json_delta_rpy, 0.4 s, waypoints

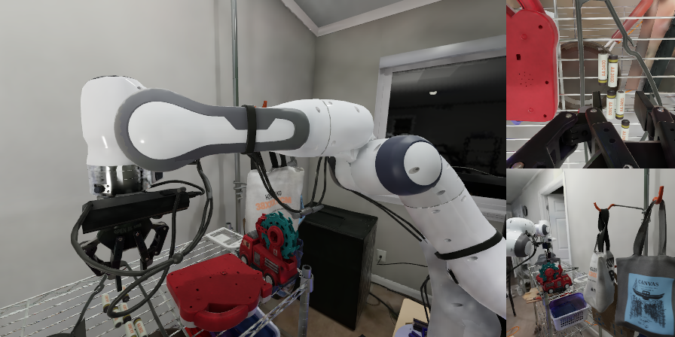R 456 556 121, 1 0 -100, 7 100 0, 36. Camera 59 636 385, 70 -70 -17, -71 -71 0

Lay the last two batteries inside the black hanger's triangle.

{"arm": {"position": {"x": 1.9, "y": 4.0, "z": -5.8}, "rotation": {"roll": -0.1, "pitch": 0.9, "yaw": 0.8}}}
